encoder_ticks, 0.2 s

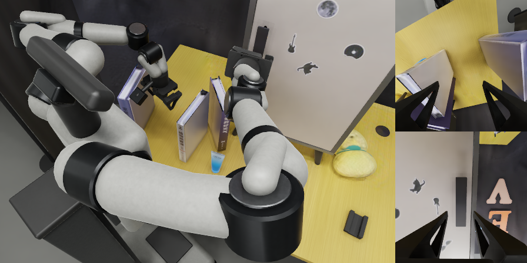R joints -116 64 -110 -128 -76 10 -23, 426 -70 534, 88 34 -34, -36 93 -1, 52. L joints -15 79 -22 -141 -32 -48 -81, 299 176 268, 0 0 -100, 3 100 0, 89. Camera -106 -365 1064, 41 38 -83, 69 -73 1
727,2781,792,591,1184,2158,1783,52,1877,2946,1799,443,1687,1502,1128,89

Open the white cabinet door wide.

753,2744,810,620,1197,2163,1772,52,1853,2949,1774,447,1677,1508,1136,89
